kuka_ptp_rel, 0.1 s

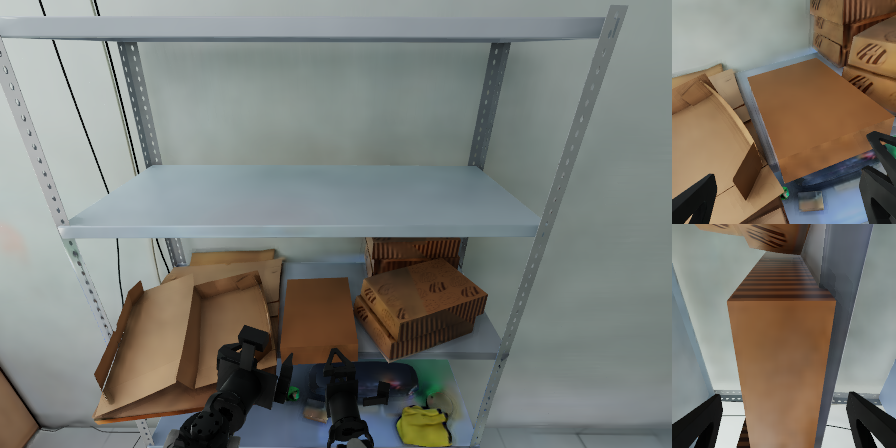R joints -6 4 26 79 -90 17 4, 677 62 15, 99 16 0, 0 0 -100, 76. L joints -6 7 -1 -119 -5 35 15, 597 192 146, 95 -22 -24, -26 -96 -14, 88. Torso joints -39. Base. Head 0 28. Camera 147 61 664, 88 0 -47, 0 -100 0

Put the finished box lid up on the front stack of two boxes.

R: PTP_REL {A1 -1.11, A2 -0.11, A3 -0.49, A4 -1.36, A5 -0.24, A6 0.26, A7 0.15}
R: GRIP(77.1)
L: PTP_REL {A1 -0.08, A2 0.00, A3 0.00, A4 0.00, A5 0.00, A6 0.00, A7 0.00}
L: GRIP(87.7)
SET_base({forward 0.0, left 0.0, turn_left 0.06})
